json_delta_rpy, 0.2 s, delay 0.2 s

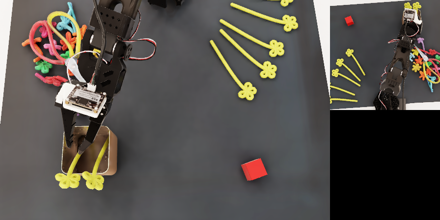R 331 -115 108, 82 -29 -49, -26 -96 15, 13. Camera 385 14 561, -24 -1 -97, -4 100 0

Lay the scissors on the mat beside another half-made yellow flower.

{"arm": {"position": {"x": -14.3, "y": -1.0, "z": 0.0}, "rotation": {"roll": 6.0, "pitch": 2.7, "yaw": -4.7}, "grip": 0.22}}
